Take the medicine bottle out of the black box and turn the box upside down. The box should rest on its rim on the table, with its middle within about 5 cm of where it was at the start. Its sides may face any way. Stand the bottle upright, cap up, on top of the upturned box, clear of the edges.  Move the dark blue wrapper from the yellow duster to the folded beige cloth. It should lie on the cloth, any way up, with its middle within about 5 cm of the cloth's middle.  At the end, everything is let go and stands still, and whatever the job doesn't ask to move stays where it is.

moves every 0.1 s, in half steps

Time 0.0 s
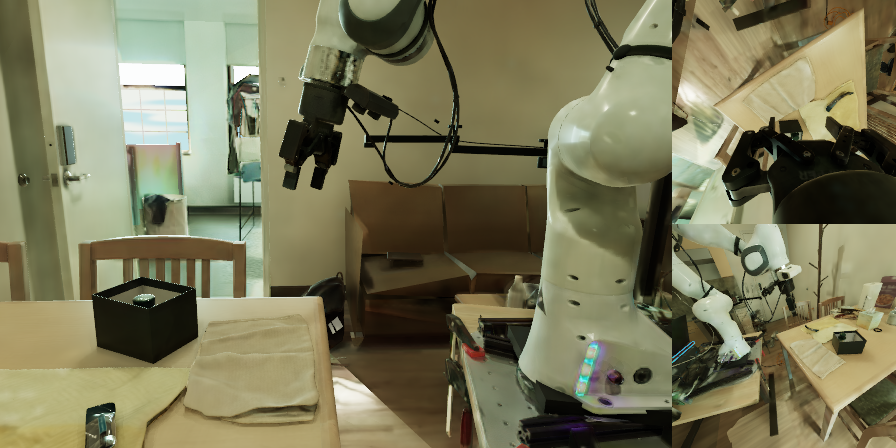C513 R488526426476597499459489410088e607421386

R484508503500492500500
R468518507501486502500
R425540517501466504494
R386560526502450506494
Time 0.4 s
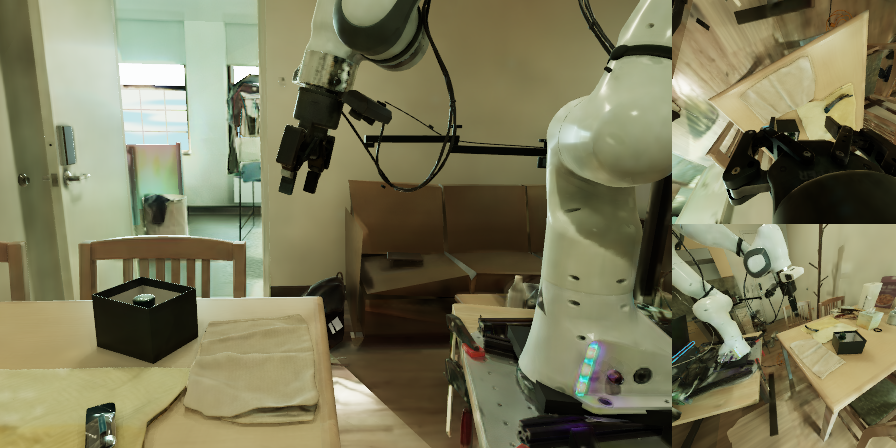C513 R484528426475597498468489406084e602421388

R353580535504436505492
R333594544506430504500
R323602550508426506492
R316606554510426505495
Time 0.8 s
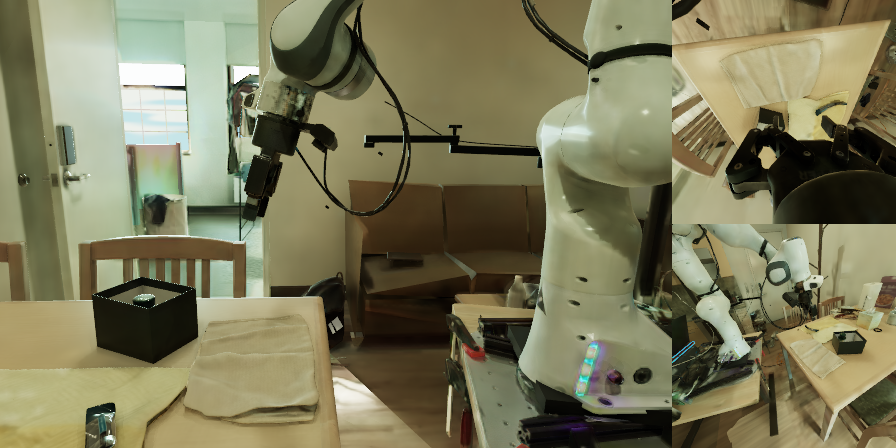C513 R464540429473596489503489401074e575421394

R314604555511424507492
R312604556511422507500
R314602549508422506492
R313602547506422506495
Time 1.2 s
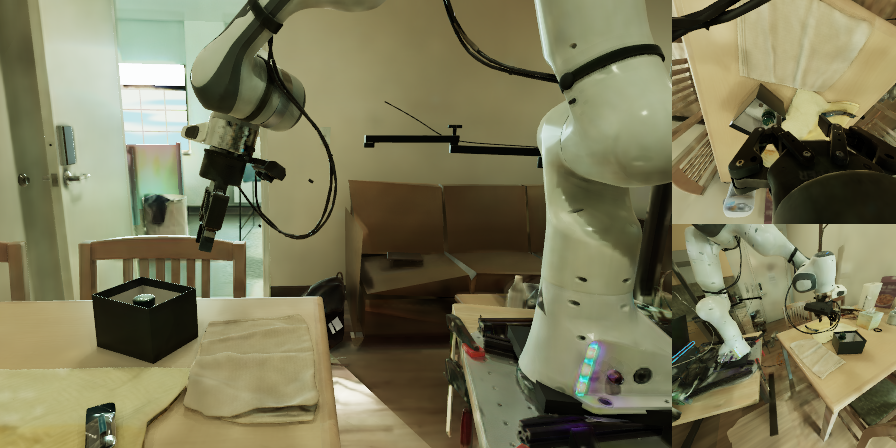C513 R440554436475596485541496409065e545432397

R319598547504424507493
R325594545503426508500
R356576536500442506500
R384558531498456507500
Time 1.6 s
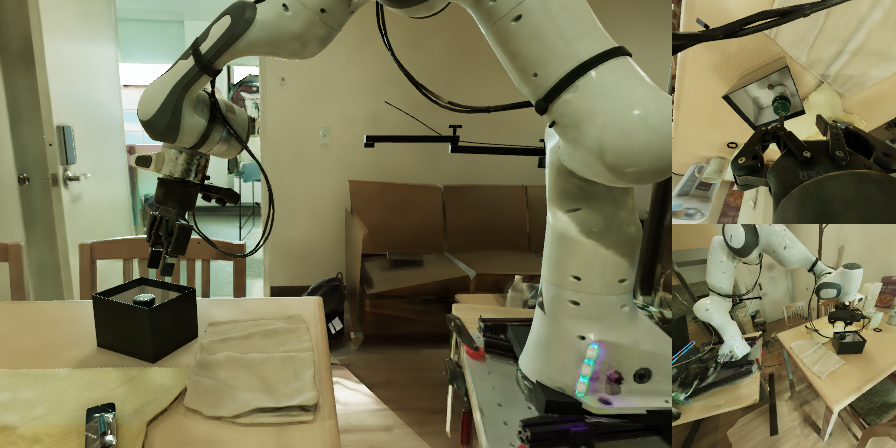C513 R419567440479595479569499427060e527449404

R426534523499472504500
R455514515499484503500
R474502511498490501500
R485496505498494501500
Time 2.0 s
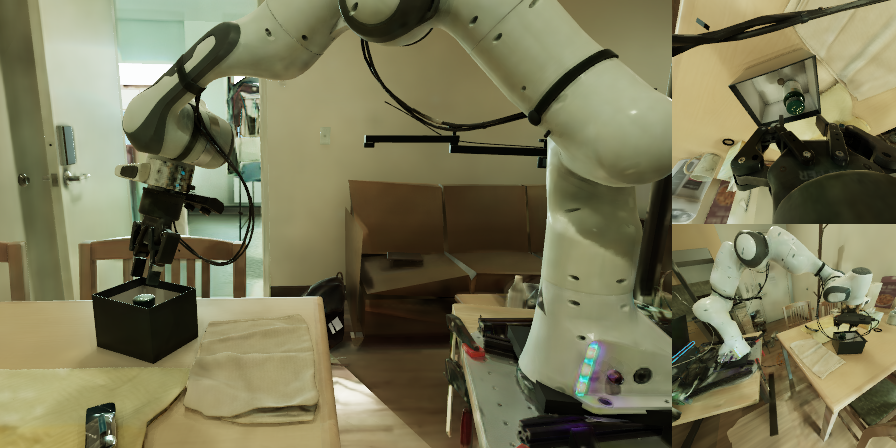C513 R412571442479595477574500433060e521458407

R491494505
R495498504
R497500503
hold
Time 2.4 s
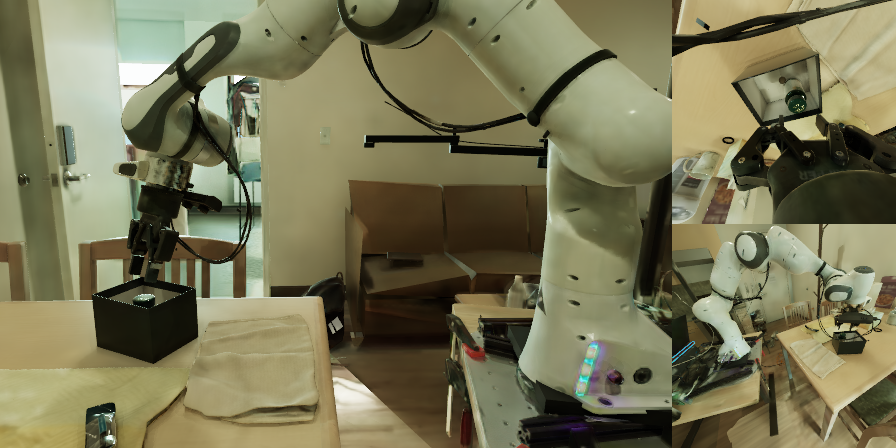C513 R411570442479595476575500434060e521458408

hold
hold
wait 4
R501516497
R501536496
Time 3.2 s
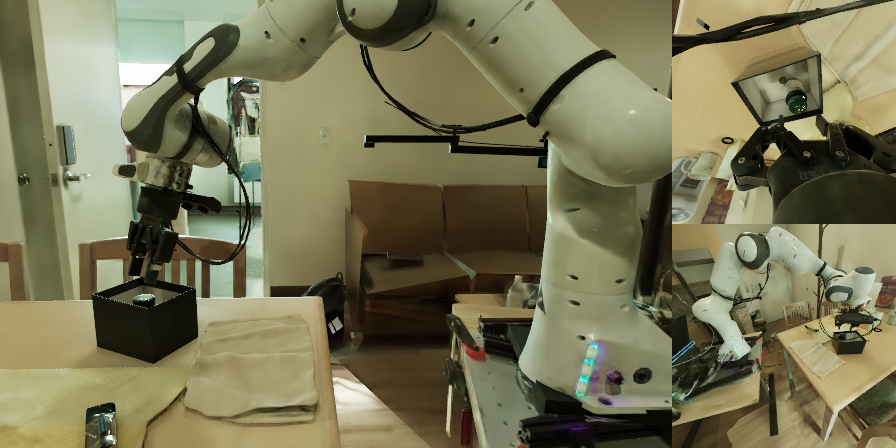C513 R411571442480595476575499434060e521459408

R499560492500500500495
R496580493503500501495
R491572499503500503488
R490560501501502504491
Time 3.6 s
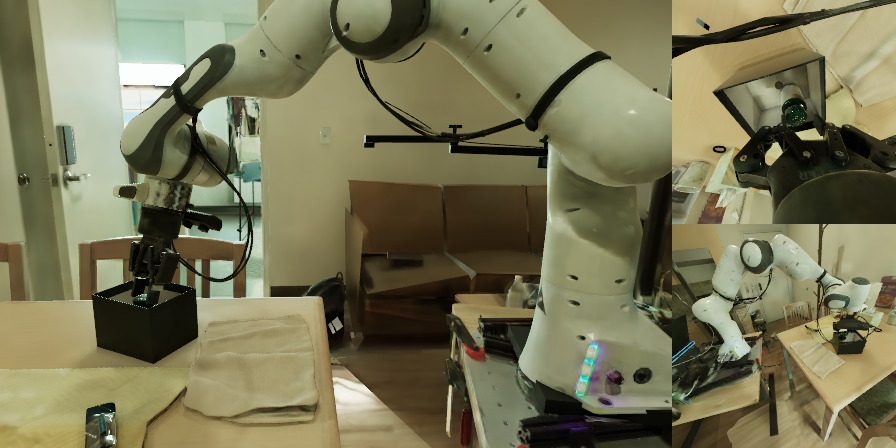C513 R412581441482595476576498435049e518463409

R487534505501502504494
R487514506
R492506503
R494504502
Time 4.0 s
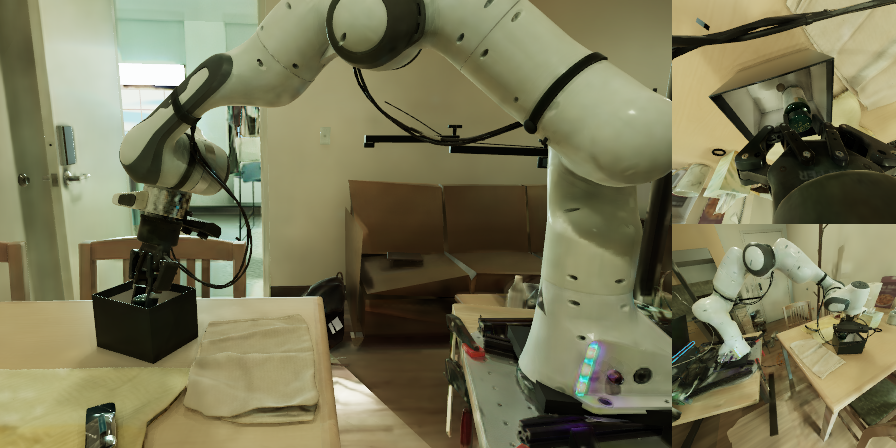C513 R411583441481595476576499435046e517465409

R494504500499502504460
R494504500499502504460
R496504499499502503460
R497506499499502503460
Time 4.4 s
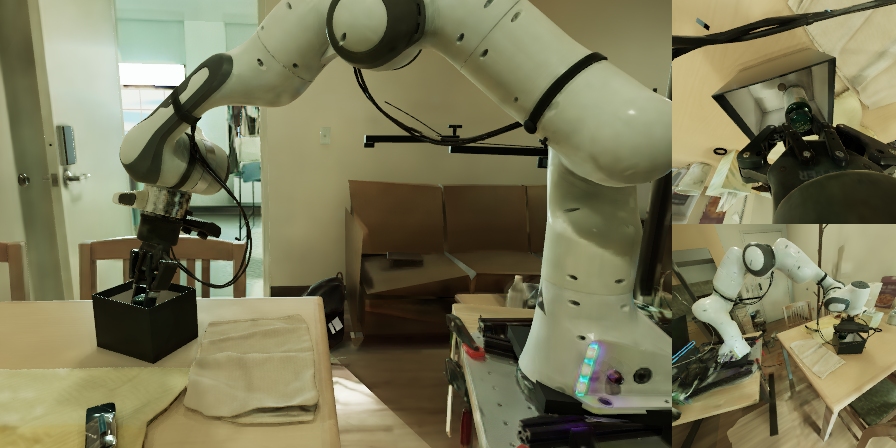C513 R411583441481595476576499435040e518465410

R497506499501502502460
R499506498501500502460
R499506498
R499506498
R499506498
R499506498
R496490508
R495476516
R491438530
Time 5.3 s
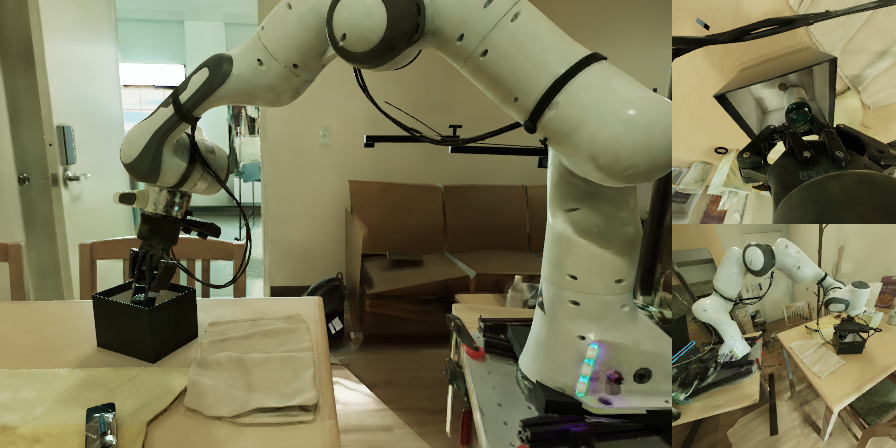C513 R410583442479595476575500434040e518465410

R489400542
R493352541
R501316535
R521326554500516494490
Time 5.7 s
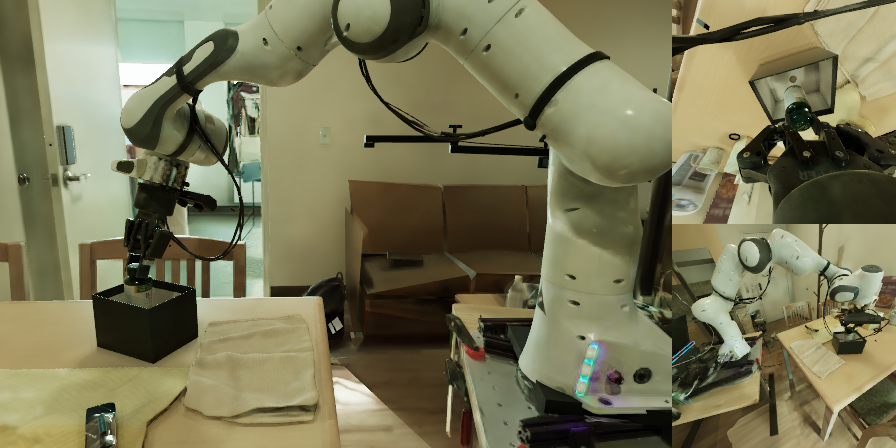C513 R406566448476594476575502434040e520462412

R536352574499534492490
R558412613499558490490
R574460644499578490490
R580502648499584490490
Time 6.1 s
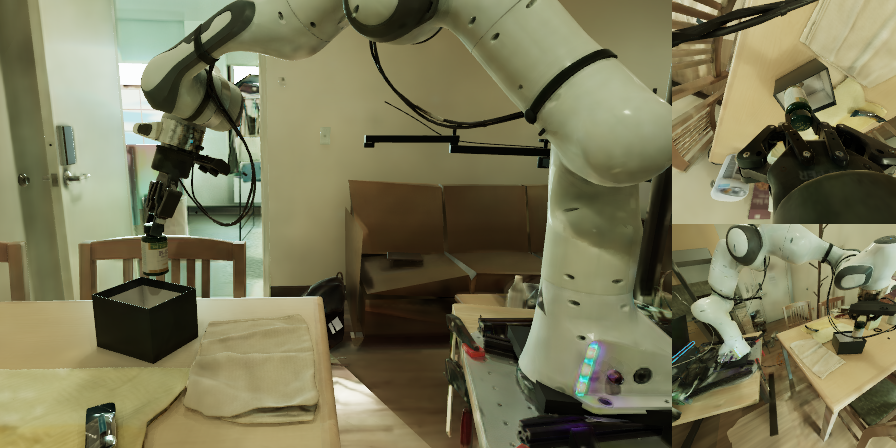C513 R411553466472594483555502416040e525456414

R575524639497584492490
R556558597499570496490
R537588566499556496490
R521616537499542496490
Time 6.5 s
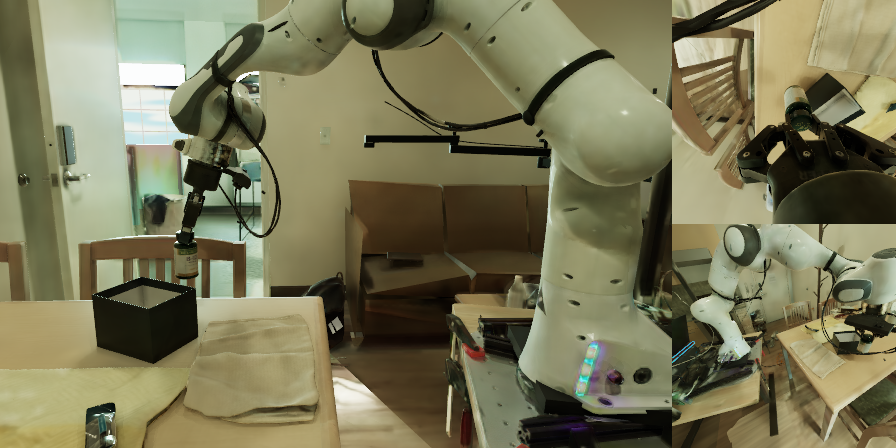C513 R419563482469595492524500403040e525458417

R513632527499534498490
R507608521499526498490
R503580516500520500490
R498534511500514500490
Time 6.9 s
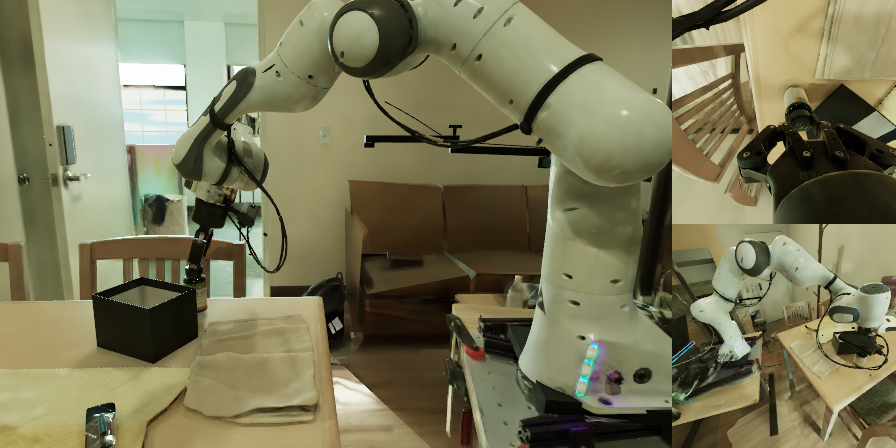C513 R422583485470595496513500401040e521466419

R491498510500510500490
R488480508499506503490
R489476506
R493480504
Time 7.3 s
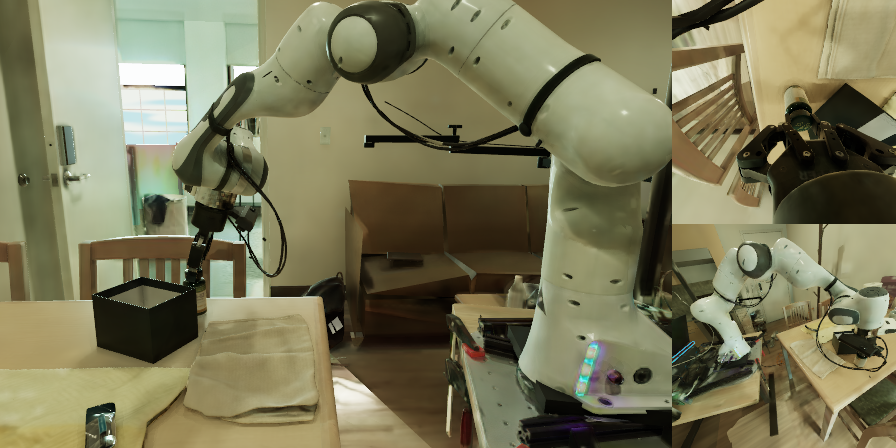C513 R421584485469595497511501401040e520468419

R495482504
R496484501
R500488500
R503492497
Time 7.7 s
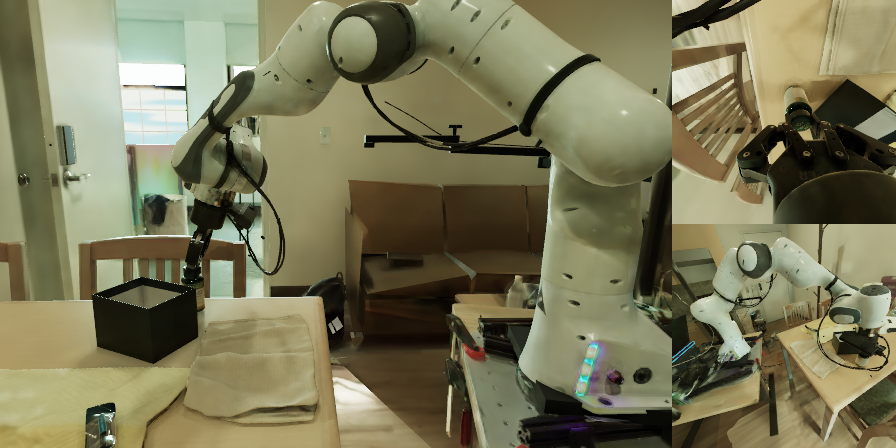C513 R420582486468595498510501400040e520468419

R505494496
R505496496
R504496494
R505498496
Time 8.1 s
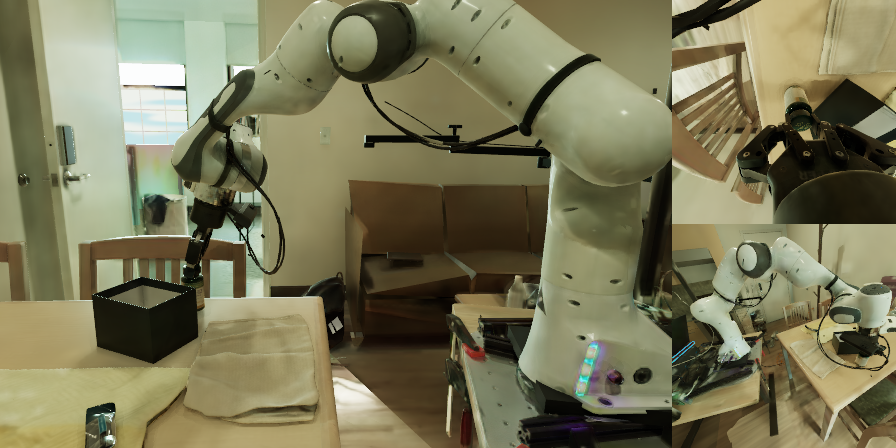C513 R420582486468595497509500400040e520468419

R505498496
R506500498
R506502498
R504502499
R504502499
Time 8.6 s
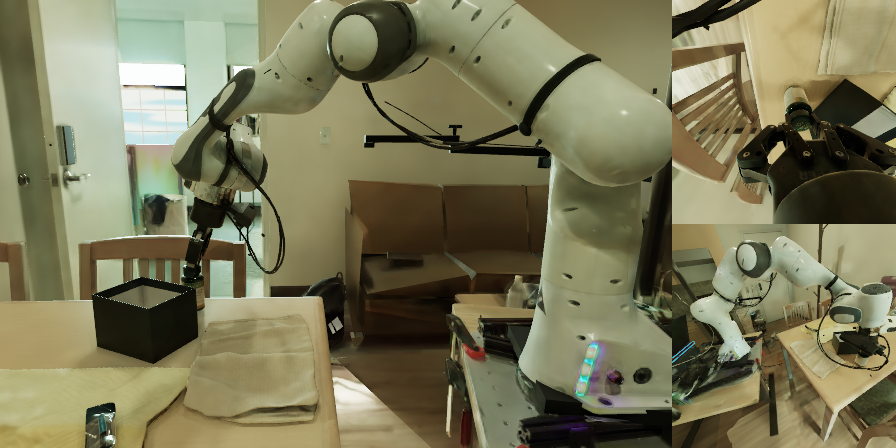C513 R420581486469595497510500400040e520467419

hold
hold
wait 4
R500506500
R500514500
